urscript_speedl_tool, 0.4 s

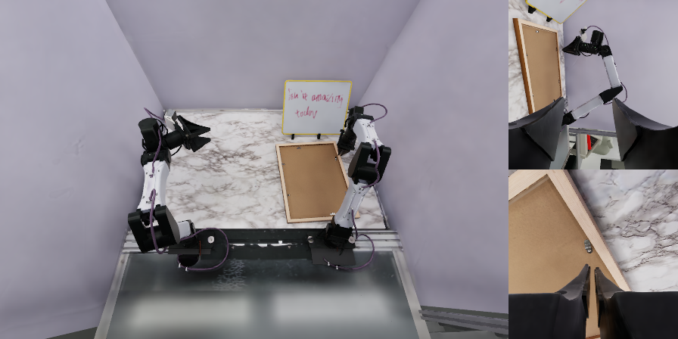R 448 890 609, 11 98 19, 92 -2 -40, 8. L -177 633 515, 78 12 61, 13 -99 2, 59. Camera 959, 1 87 49, 100 -1 0

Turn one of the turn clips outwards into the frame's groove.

speedl(in_tool([-0.003, -0.005, 0.000, 0.15, -0.02, -0.67]), a=5) # right
rq_move(255) # right
speedl(in_tool([0.000, 0.000, 0.000, 0.00, 0.00, 0.00]), a=5) # left
rq_move(79) # left
